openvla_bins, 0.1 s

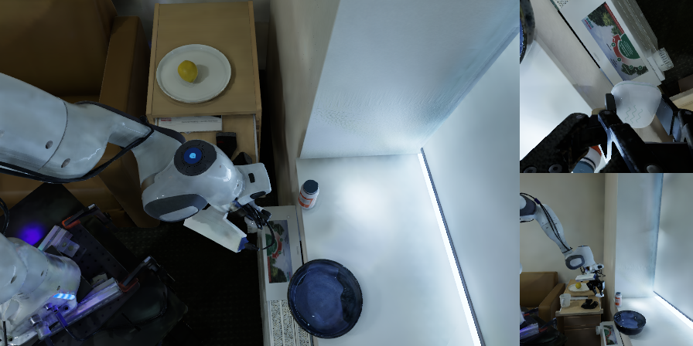R -14 108 926, 27 40 88, -82 -39 43, 44. Camera 1052, 1 -45 -89

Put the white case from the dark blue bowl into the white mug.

113 115 135 124 121 124 11
